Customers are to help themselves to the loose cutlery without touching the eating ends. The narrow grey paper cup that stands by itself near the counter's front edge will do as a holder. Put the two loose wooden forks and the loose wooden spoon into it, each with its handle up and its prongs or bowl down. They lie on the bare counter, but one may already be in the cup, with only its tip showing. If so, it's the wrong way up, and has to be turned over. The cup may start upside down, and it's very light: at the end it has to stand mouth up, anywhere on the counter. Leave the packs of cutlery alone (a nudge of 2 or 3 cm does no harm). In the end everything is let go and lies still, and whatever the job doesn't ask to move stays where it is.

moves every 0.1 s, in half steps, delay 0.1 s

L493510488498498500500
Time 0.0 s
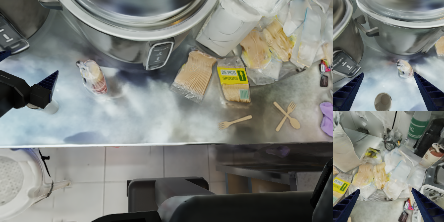C576 R654621326470560574592497540104e674595214 L449622299531558575593499462103e435587182

L486520475
L474546448496492502494
L465564428494488502494
L460578421492488503492
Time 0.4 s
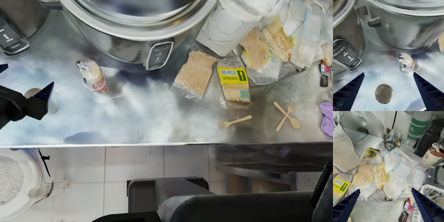C576 R654621326470560574592497540103e674595214 L444630289527560575594500467098e440590175

L458584421492488503495
L463586437492488501494
L468582452494488500500
L485558481498494500500
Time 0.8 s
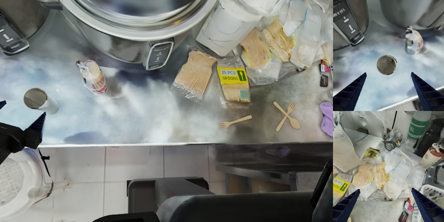C576 R654621326470560574592497540103e674595214 L436647276519564575597500474091e447595166

L496538500
L499514508
L498504502
hold
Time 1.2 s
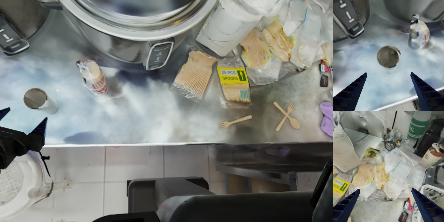C576 R654621326470560574592497540103e674595214 L436652276519564574597500475091e448598166

hold
L503510512
L506518524
L513534541498500500488
L516544553498500500488
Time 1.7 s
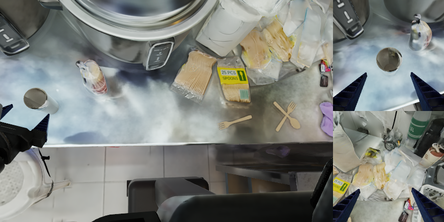C576 R654621326470560574592497540103e674595214 L436655280519564574597500476088e447599168

L515536541500500500482
L510524527500500500488
L505512512500500500467
L500502504500500500472
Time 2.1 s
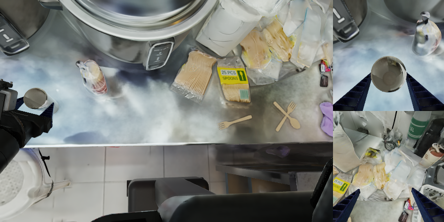C576 R654621326470560574592497540103e674595214 L439661288518564574597500476057e443601174

L498500500500500500485
hold
hold
hold
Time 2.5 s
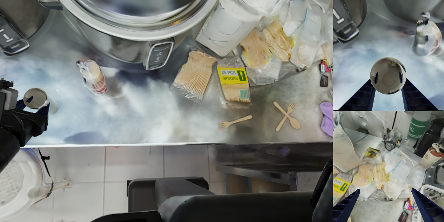C576 R654621326470560574592497540103e674594214 L439661288518564574597500476045e443601174

L500500500500500500506
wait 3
R496504496492508507500 L506484500
R491510491485514511500 L510466499500504500500
R482522479471526520494 L550448496500522500500
R478530472462540529494 L586438494500534500500
R474534468460544527488 L612448494500542502500
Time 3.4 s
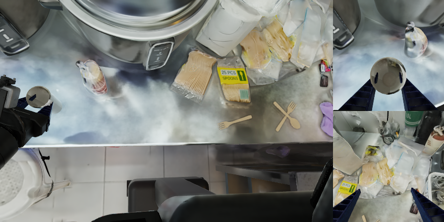C576 R652624324473568569596515523100e675590215 L446653287526564572594499467045e442598175

R471536466460548527491 L626462491500548502500
R472536468462550525487 L632474490500552500500
R474538468462550523491 L632478492502552500500
R473538466463554521487 L634486490502550500500
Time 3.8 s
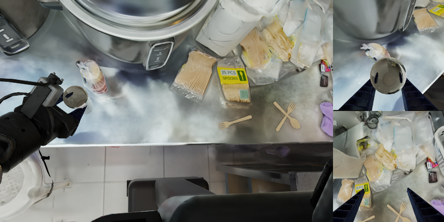C576 R646632316482583553589537473082e675580220 L474646285551565557574500433045e437595182

R473538466463556519491 L635490488500550500500
R474538468465556515488 L635494488500550498500
R476536470467558513492 L633496488500550498500
R476538468471560510487 L633502486500550500500
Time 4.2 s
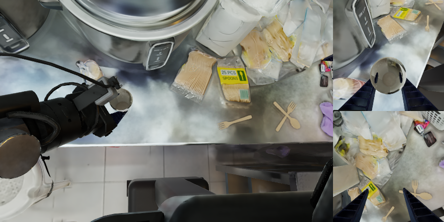C576 R640640309490593537560535428066e675573226 L502644283568564535546500411045e431593200

R476538468471560508491 L633504486500550500500
R472538468472560506487 L631510486500550500500e511532642
R472538472474564502491 L630514490500550500500e537574642
R472540472476564500487 L632520490500548500500
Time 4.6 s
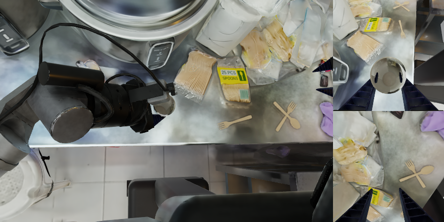C576 R636647303499598521523521405051e673577234 L525646280575565512516500401045e431595223

R472540474476562498491 L630528490502546500500
R476540474477564494488 L608544490500534500500
R478542476479564490492 L584554494500522500500
R480544475481564487492 L546548495498512500500
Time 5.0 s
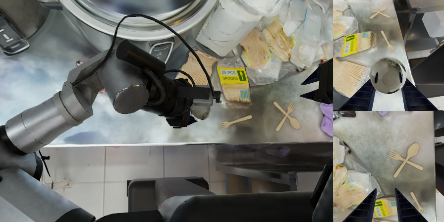C576 R631656297508600502474504404036e668587244 L549654279576565491487500401045e445611245

R480544477483566485500e471516546 L518536497
R485542483485558483500e473504542 L504524500
R493538488487548483500 L502514498e505514490
R498528494493528490500 L500508500
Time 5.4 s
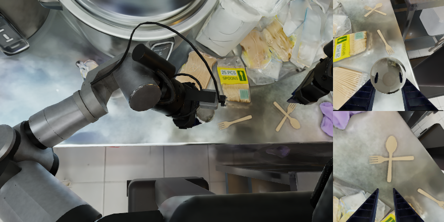C576 R627665293516597483430499429030e662591253 L554661278575565487484500401045e450616248

R500518498498512496500 L500506500
R500508500e498484506
R500504498e500482506
R504500502
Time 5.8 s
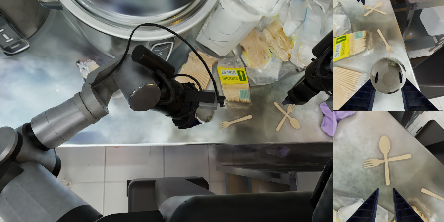C576 R627668293517597481426500432030e661592255 L554661278575565487484500401045e450617247

hold
hold
hold
R500508498 L500502500500498500533
R498518498500498500500 L500502500500498500533
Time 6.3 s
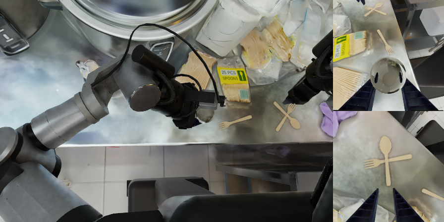C576 R627668293517597482426500432030e661592255 L553661278575565488485500401056e450617247

R496534494500494500500 L502498498500500500521
R495548492498494500500e496504504
R495548490498494500500e496502504 L488486501
R502540494500494498500 L474474504
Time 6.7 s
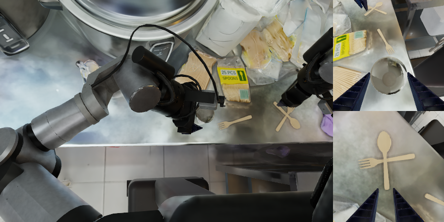C576 R627676292518597482429500430030e660593255 L553660278575565488484499401077e448615246

R500528496 L443452512502494502500
R500520496498496500500 L419436516500488502500
R500508500498498500470 L399436522500476506500
R500504498498500500470 L392442524503466510500
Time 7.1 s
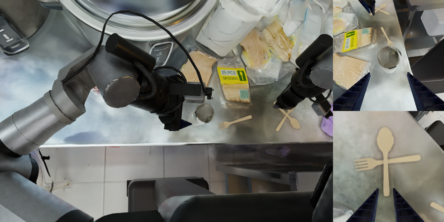C576 R627680292519597482431500428016e659594256 L537649281575566495494499400077e439605239

R500500498500500500484 L385448523503462508500
R498500498500498500492e502486504 L383454523500462506500e455424407
R500500498500500500492e502484504 L379464523500462506500e469438404
R500500498500500500492 L377468523500460506500
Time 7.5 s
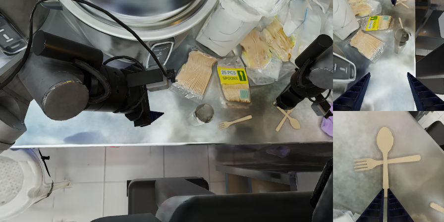C576 R626680292519597482431500428008e659594256 L513639286570569515522500402077e429591222

L387478523500460504500
L399484522502460502500
L429490515502470500500
L455494509502480500500
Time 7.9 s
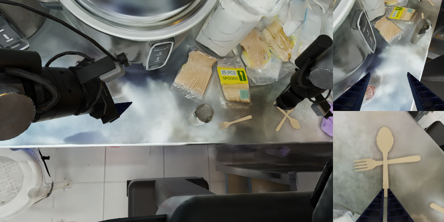C576 R626680292519597482431500428009e659593256 L493635290563570533546501411077e428588208

L478498506500490500500
L494498500
hold
hold
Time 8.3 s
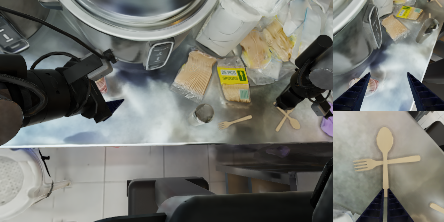C576 R626680291519597482431500428009e660592256 L491635291561570536550501413077e428589205

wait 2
R500482500
R500464500
R488426499503494514492
R477396494506490528492
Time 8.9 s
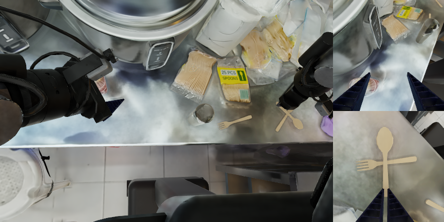C576 R626675290517597482431498427009e661589255 L491635291561570536550501413077e428589205

R463384489511486539492
R446386480512482547492
R434398475514482547492
R422406472516484547492
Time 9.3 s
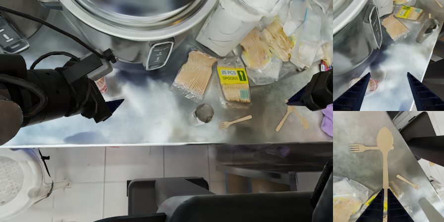C576 R616652287488599488443483420009e669575243 L491635291561570536550501413077e428589205

R409418469517484545492
R404424471519484545492
R395434470521484545492
R394442474523486544492
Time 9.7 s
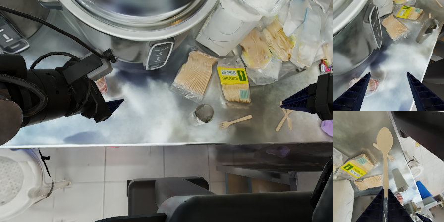C576 R593632280451587499462478410009e672562231 L491635291561570536550501413077e428589205

R388450476523486542492
R384456483525486542492
R379460489527486544492
R377466493525490544492
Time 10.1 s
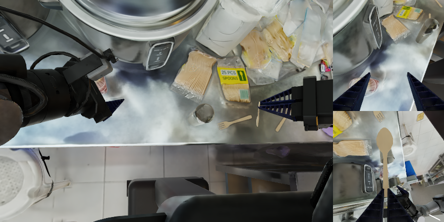C576 R568622278426566508477487403008e672563230 L491635291561570536550501413077e428589205

R386478499525492540492
R398488504525492538492e493624547
R434502503516496525492e490596531
R466514503507500514492
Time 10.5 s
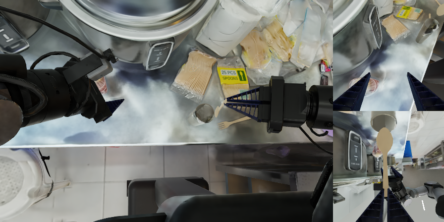C576 R548619278411544514484499401009e672580237 L491635291561570536550501413077e428589205

R486512503504500506492
R496506500
hold
hold
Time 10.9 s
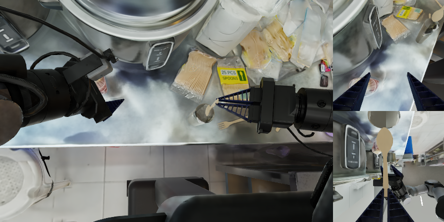C576 R546621279410541515484500401009e671586238 L491635291561570536550501413077e428589205

hold
R500512500
R500524502
R500552502
R500574502
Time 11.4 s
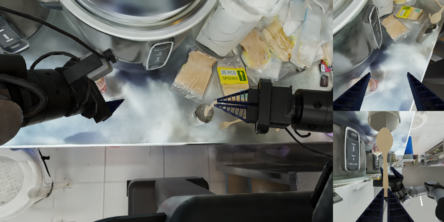C576 R546626279410541515484502401009e670590238 L491635291561570536550501413077e428589205

R500588500496500500492
R502592502
R502584502
R502572500
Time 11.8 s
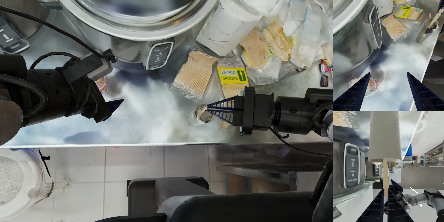C576 R546643279410541514485501401009e668602236 L491635291561570536550501413077e428589205

R500550500
R502532500498500500492
R502514502500498500514
R500504504500500500514
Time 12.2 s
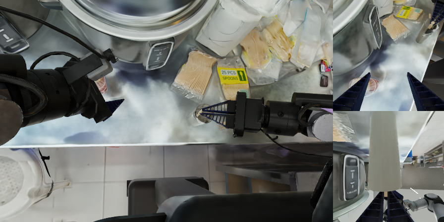C576 R546651278410541513485500401011e666608233 L491635291561570536550501413077e428589205

R500500504500500500510
hold
hold
hold
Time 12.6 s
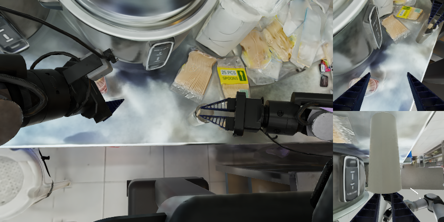C576 R546651279410541513485499401021e666608233 L491635291561570536550501413077e428589205

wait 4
R506486500
R514474501
R539458511506498494500
R560446520511496485500
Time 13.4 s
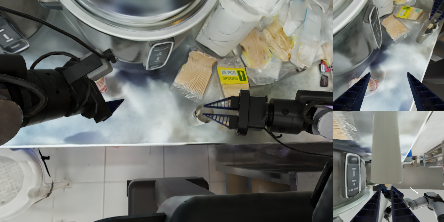C576 R550646280410542513486501401021e668602233 L491635291561570536550501413077e428589205

R577454532520492472500
R585468538525486462500
R595484537525482456500
R599496537525480456500
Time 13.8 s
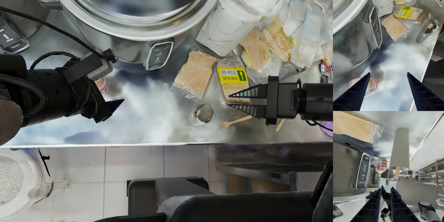C576 R568639286422562513498518402021e672586233 L491635291561570536550501413077e428589205

R602508526523480456500
R604514518521478456500
R603522506519476456505
R602528498517474457505
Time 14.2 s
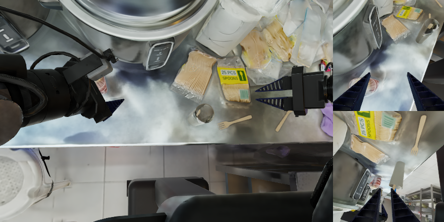C576 R589643290443581513523530408023e673574233 L491635291561570536550501413077e428589205

R599534484513472457500
R594536475511472457500
R589542461507470457500
R585544453505470458500
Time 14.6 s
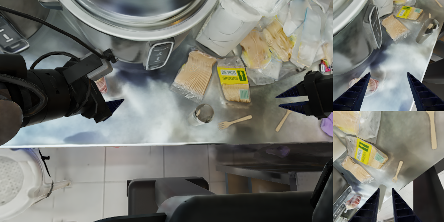C576 R610650285469595511552526419026e673567231 L491635291561570536550501413077e428589205

R578550446501468458500
R572554440499468458500
R552556446497470464500
R538560451494474468500
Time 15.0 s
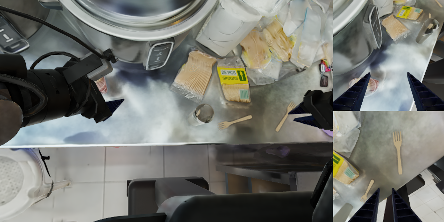C576 R625661276497600509574508434026e673567230 L491635291561570536550501413077e428589205

R520546468495484482500
R505530484498494494500
R503516492e502522498
R499508492e502516498
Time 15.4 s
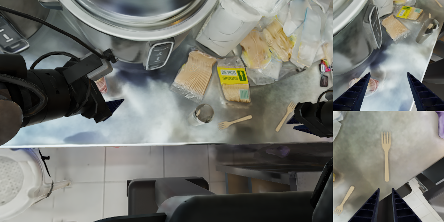C576 R628667272505600507579500439026e673574232 L491635291561570536550501413077e428589205

hold
hold
hold
R500510498
R500520498
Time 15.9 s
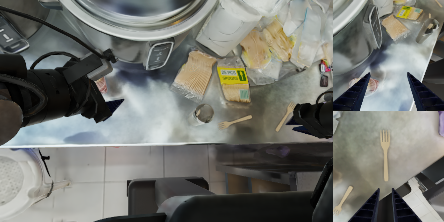C576 R628668272505600508579501439026e673576232 L491635291561570536550501413077e428589205

R500540496
R500552498
R500552494
R500546496
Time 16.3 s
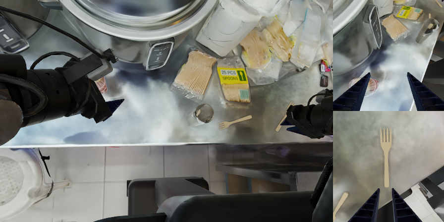C576 R628677272505600508579501439026e673582232 L491635291561570536550501413077e428589205

R500534496
R500522496
R500510496498500500474
R500504496498500500474
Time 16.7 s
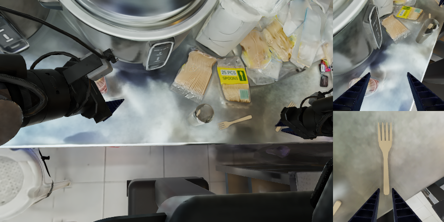C576 R627682272505600507579500439013e673586233 L491635291561570536550501413077e428589205

R502502498500500500487
R502502498500500500492
R502502498500500500492
R502500498500500500492
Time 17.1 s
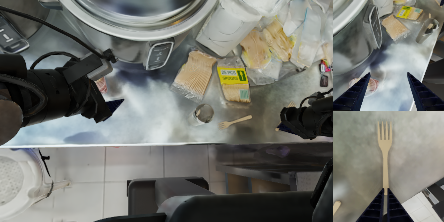C576 R627682272505600507579500439008e673586233 L491635291561570536550501413077e428589205

hold
hold
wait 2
R500484498
R498468498498502502492
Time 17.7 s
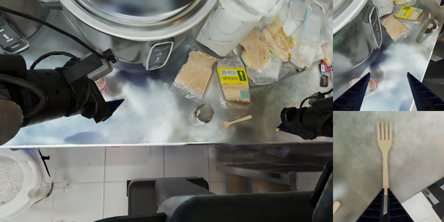C576 R628681271505600507579500439008e673584232 L491635291561570536550501413077e428589205

R490428505499508512492
R487398509498510522492
R475386512496516532492
R465386513495522538492
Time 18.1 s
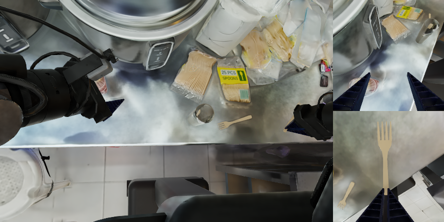C576 R623663270488599501573510433008e673567228 L491635291561570536550501413077e428589205

R455390515491522539492
R447394516489522537492
R431402517487520539492
R425408518485520539492
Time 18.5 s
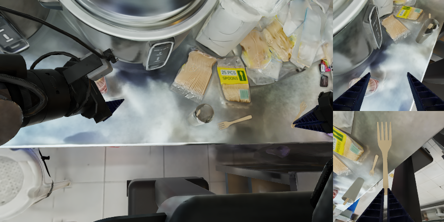C576 R611641271459591496556521420008e670553225 L491635291561570536550501413077e428589205

R413416517483518539492
R407422517483516539492
R397430514481514540492
R395438514479514540492
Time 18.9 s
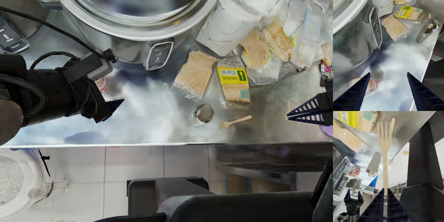C576 R591626273434575490538521410008e672561228 L491635291561570536550501413077e428589205

R387444515477512540492
R385452515477512540492e498610548
R383466513475510540492e484612551
R382472511473508540492
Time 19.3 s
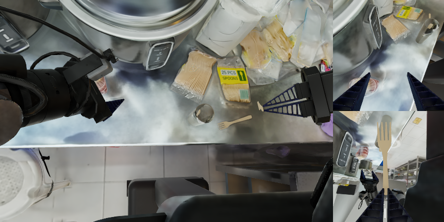C576 R567616275415550485524513404008e671582237 L491635291561570536550501413077e428589205

R394490510475506536492
R406504509474504534492
R442514506482502521492
R470520504491502511492
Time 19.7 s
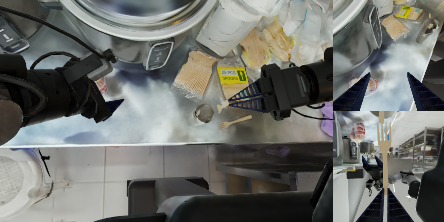C576 R549616277405526481520501402008e665599245 L491635291561570536550501413077e428589205

R490512505
R496504502
R500498504
hold
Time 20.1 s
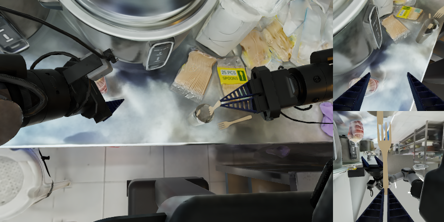C576 R548618277405524482519500402009e663603245 L491635291561570536550501413077e428589205

R500496502
R500496502
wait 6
R500510500
R500520498
R500546498500498498492
R502564498
R502574498498498498492
